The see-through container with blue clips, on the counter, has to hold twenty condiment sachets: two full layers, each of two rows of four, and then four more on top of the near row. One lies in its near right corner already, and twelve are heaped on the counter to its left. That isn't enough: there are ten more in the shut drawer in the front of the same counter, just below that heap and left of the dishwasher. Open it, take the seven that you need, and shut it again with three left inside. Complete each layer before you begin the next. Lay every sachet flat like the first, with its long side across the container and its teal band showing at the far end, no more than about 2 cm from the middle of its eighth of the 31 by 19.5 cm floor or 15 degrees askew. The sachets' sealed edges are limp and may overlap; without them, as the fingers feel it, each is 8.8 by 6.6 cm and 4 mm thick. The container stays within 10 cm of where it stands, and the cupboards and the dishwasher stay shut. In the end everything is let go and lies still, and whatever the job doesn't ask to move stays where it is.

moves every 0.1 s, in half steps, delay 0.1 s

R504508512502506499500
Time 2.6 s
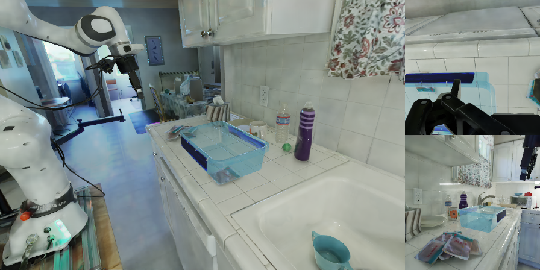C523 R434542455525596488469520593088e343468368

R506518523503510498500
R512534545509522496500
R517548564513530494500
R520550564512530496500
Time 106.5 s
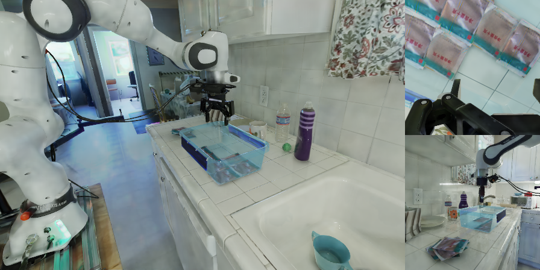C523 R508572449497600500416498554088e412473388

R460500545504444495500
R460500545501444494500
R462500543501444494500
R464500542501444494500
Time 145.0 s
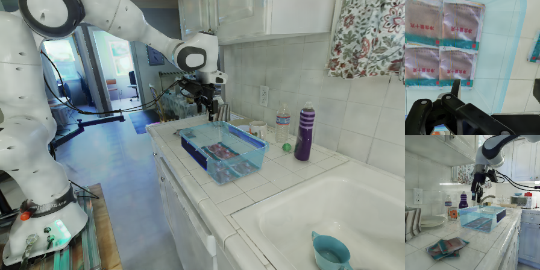C523 R496570470492598518443480580088e406471393

R463506567496462491500
R461504573496460491500
R460504579496458491500
R465504576496462491500
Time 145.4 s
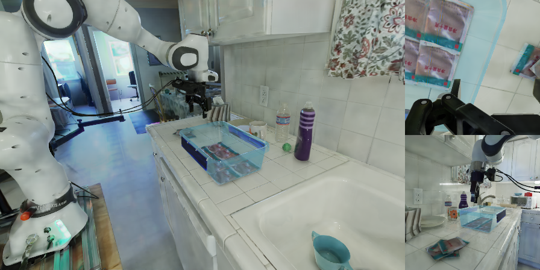C523 R488570479493599513429486569088e404471396

R466512582497460492500
R468518588497458492500
R475520583498462494500
R478532588497460495500
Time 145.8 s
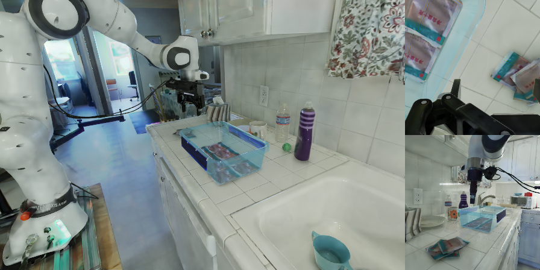C523 R479571488496600508417492556088e403471399

R479542590497458495500
R483544585498460497500
R483552587496460498500
R484556589496458498500
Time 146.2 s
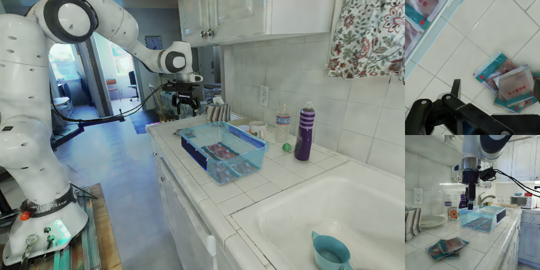C523 R473576497498600503408497540088e405474404

R486554585496462498500
R484558589497460499500
R482560590496458501500
R483556585496462501500
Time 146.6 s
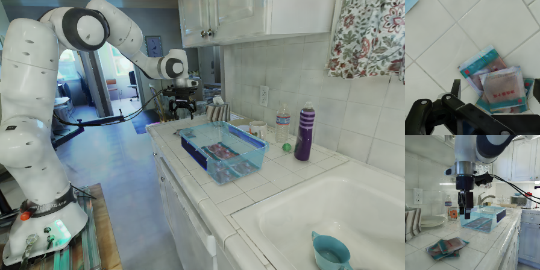C523 R468584505500600499403500522088e408478410

R484562582496462501500
R486564575497466502500
R491562567497468502500
R495552557498474504500
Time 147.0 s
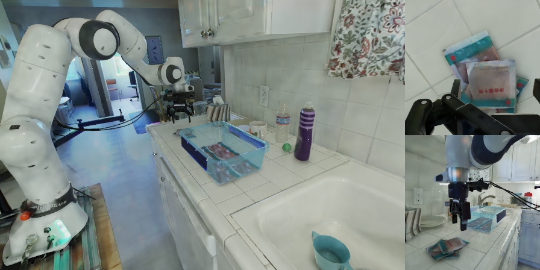C523 R464592514502600495400502506088e411484416

R500548546498482504500
R503542537501488504500
R507538531502492503500
R508534529502494503500
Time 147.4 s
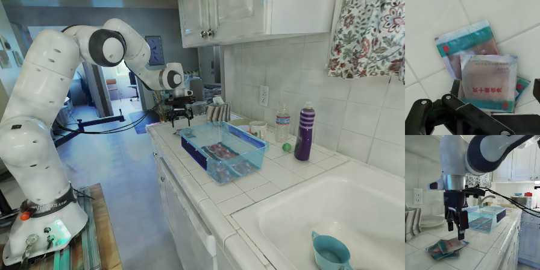C523 R463598517502600493400502499088e413488420

R508532529504494502500
R506530530504496502500
R507530531506496501500
R507530531506496501500
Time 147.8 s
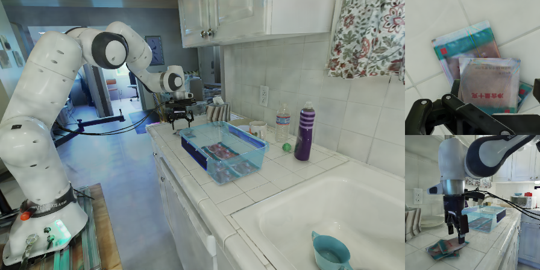C523 R462601516501600492400501498088e415490421

R507528531506496501500
R507522531506496501500
R509518530506496501500
R509514530506496501500
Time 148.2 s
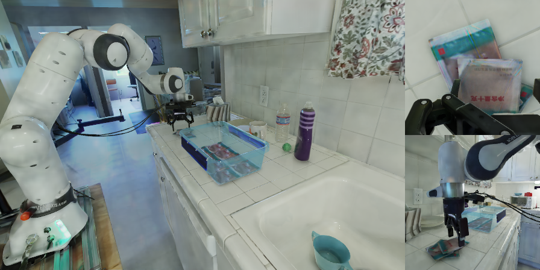C523 R462604517501600492400501498088e415491422

R509512530506496501500
R509512530506496501500
R509512530506496501500
R508512526
R505510518
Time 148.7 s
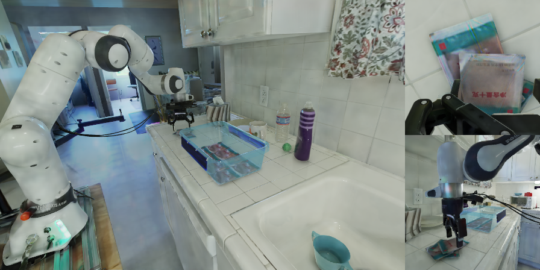C523 R463604519501600493400501497088e416492423

R504506509
R502500503
hold
R499496498
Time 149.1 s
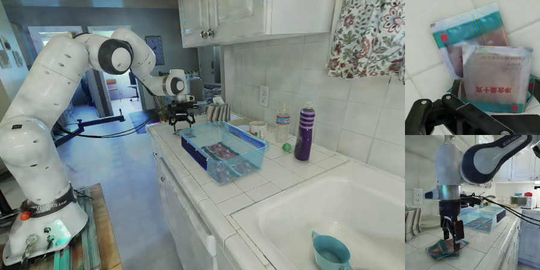C523 R464606521500600494400500496088e417494424

R498496497
R498498497
R497498495
R497498495
R497498495
R497498495
R497498495
R497498492
R498500490499502498500
R498500490
R499500491
R499498491499502498468
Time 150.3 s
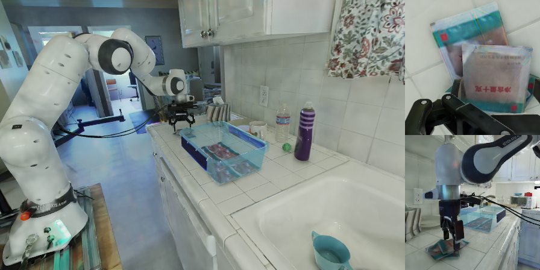C523 R463606521500600494400500496088e417494424

R500498493499502498468
R500498493499502498470
R501498494499502498480
R502500496500502500490
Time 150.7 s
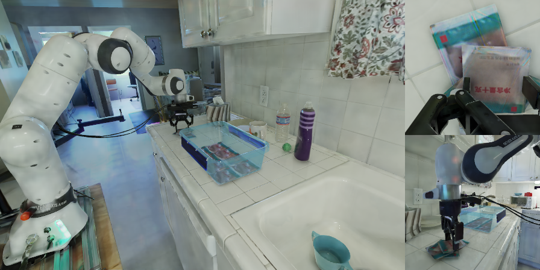C523 R463605520501600494400501496065e416493424

R501502497500502500491
R502502499500502500491
R501502502500500500491
hold
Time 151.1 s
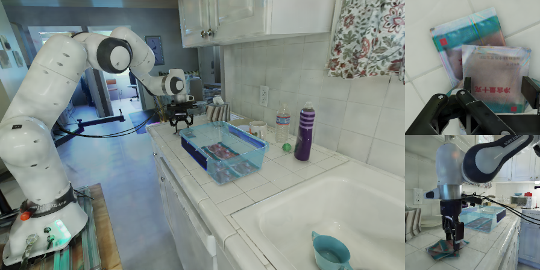C523 R463605520501600494400501497064e416493423

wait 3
R500484500
R500466500
R498428480502514499490
R493394459503526501490
R487392446502530503490
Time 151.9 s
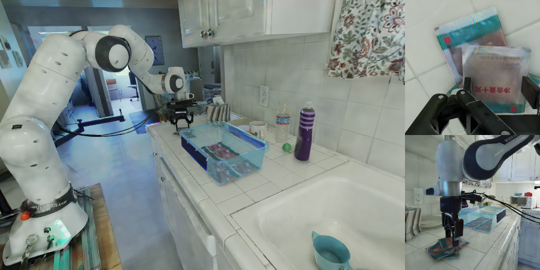C523 R464601520503600495400503500064e415491422

R480402443503530505490
R475438457502520506490
R473472472500512507490
R473494485498506508490
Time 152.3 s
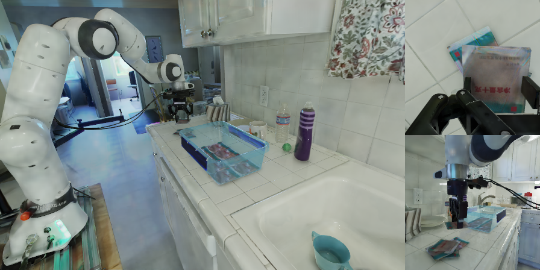C523 R466587514504600496401505512064e410483416

R475502493498504508490
R479502498500502507490
R481498501501502509490
R486496500500502507490
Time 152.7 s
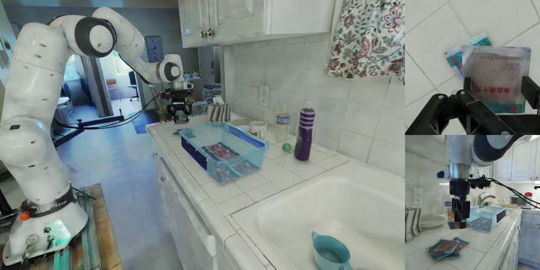C523 R464588512503600495401504513064e409481415

R492494498
R497494499
R499496503
R499496503
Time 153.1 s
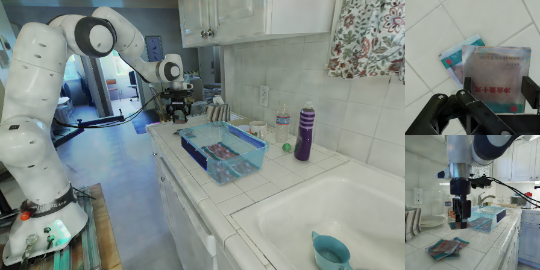C523 R462587512501600495401501515064e410481414

R502498503
R502500503
R504500502
R502500503
R502500503
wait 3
R501504502
R508494490500504500490
R516484477499508498490
R533460446498518497490
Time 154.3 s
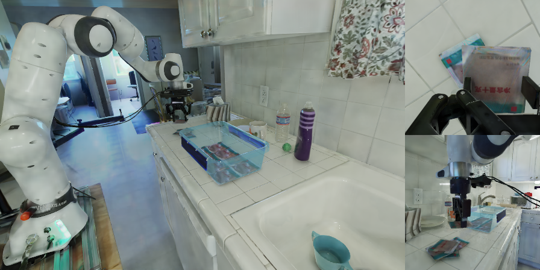C523 R462587512501600495401501515064e409481414

R547438417495528496490
R549430403494534495490
R545434400495534493490
R536444405495532493490
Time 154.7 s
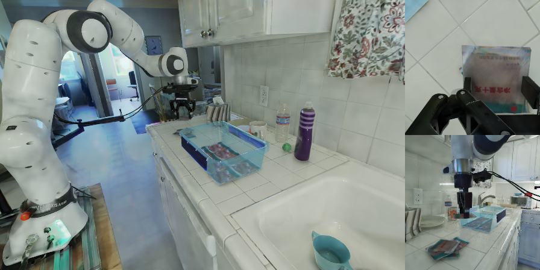C523 R470579503500600493403502525064e409478410

R518466427495524493490
R516478425495524493490
R520486420495526493490
R528486407495528493490
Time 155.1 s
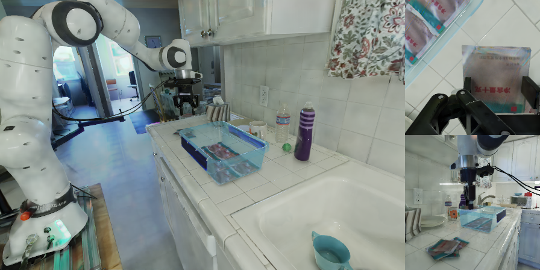C523 R476573493502600491407505536064e406475405

R523488421497522495490
R524492418497524495490
R525496417497526495490
R529500409495528493490
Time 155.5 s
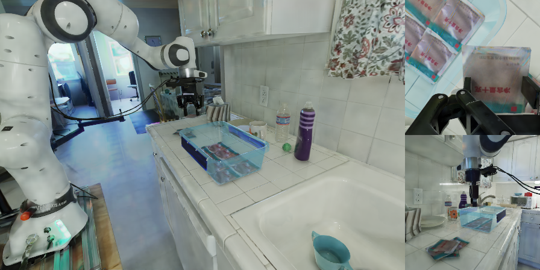C523 R482571482502599489411507545064e405473401

R521500425497522495490
R523500424497524492490
R525500420497526492490
R532500410496528491490
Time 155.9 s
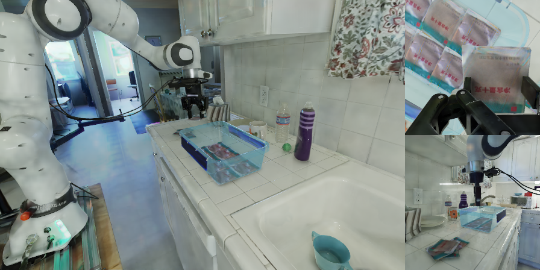C523 R487571471502599487416509554064e404472399

R526500426499522491490
R528500425498522490490
R531502422498524490490
R538502415496526488490
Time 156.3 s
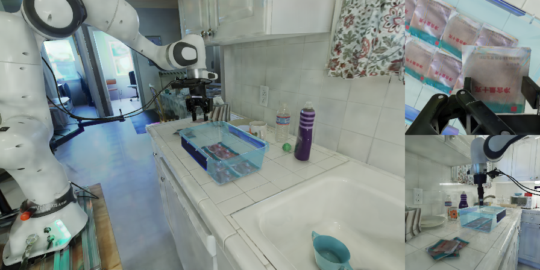C523 R492571461501599485423511563064e403471396

R532502430496520488490
R535502427495522486490
R537502423495522486490
R543502412494524485490
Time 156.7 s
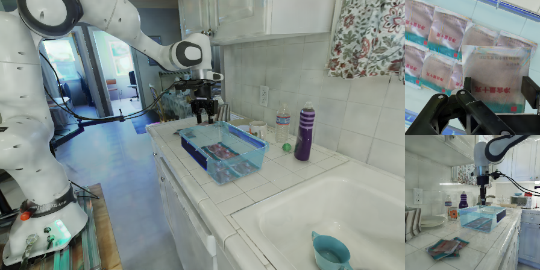C523 R498571451501599484430512570064e404470394

R534502426495520486490
R537502423494520485490
R537500421494522485490
R542500413494524485490
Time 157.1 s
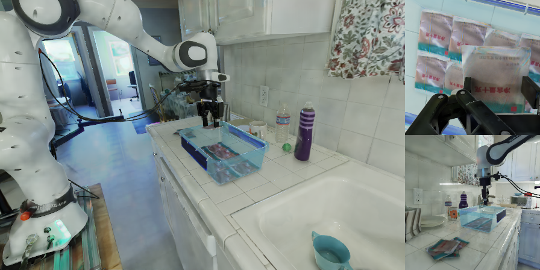C523 R503572440502598482438515577064e404470392

R533500428495520486490
R534510426494520485490
R533520421494520485490
R536528415493522486490
